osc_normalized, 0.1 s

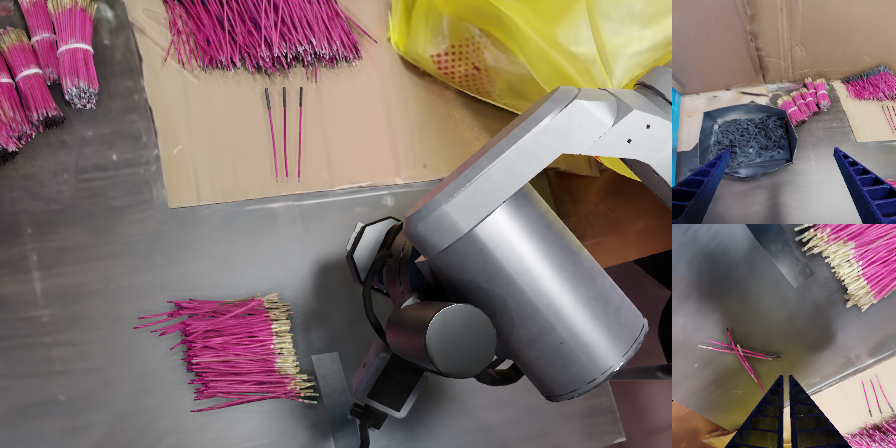R 258 -37 59, 6 -2 -100, 72 70 3, 8. L 352 328 237, 81 -20 -56, -26 -97 -3, 103. Camera 226 141 715, 13 -21 -97, -37 -92 15

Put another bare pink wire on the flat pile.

[0.027, -0.124, -0.022, -0.025, 0.005, 0.147, 0.86, 0.000, 0.000, 0.000, 0.000, 0.000, 0.000, -1.00]
